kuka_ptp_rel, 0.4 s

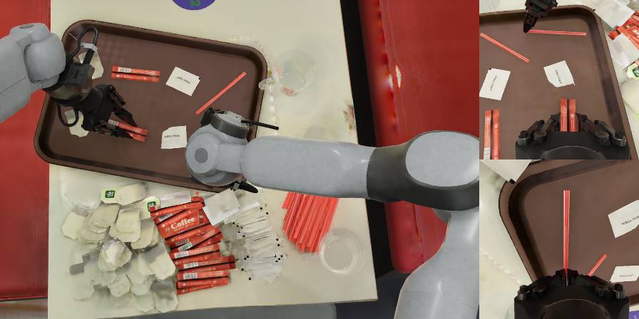R joints 20 74 -85 89 -31 -21 -62, 550 16 20, 50 -3 -86, 28 95 13, 5. L joints 140 58 -58 -69 -58 -16 46, 506 207 25, -10 -45 -89, -98 20 0, 25. Camera 115 -34 1260, 27 2 -96, 8 -100 0

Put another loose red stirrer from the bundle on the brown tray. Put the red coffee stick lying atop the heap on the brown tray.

R: PTP_REL {A1 -1.89, A2 -0.21, A3 1.85, A4 -0.70, A5 -2.13, A6 0.80, A7 -1.01}
R: GRIP(0.0)
L: PTP_REL {A1 1.26, A2 0.37, A3 -0.15, A4 1.54, A5 -0.03, A6 -0.71, A7 0.10}
L: GRIP(19.4)
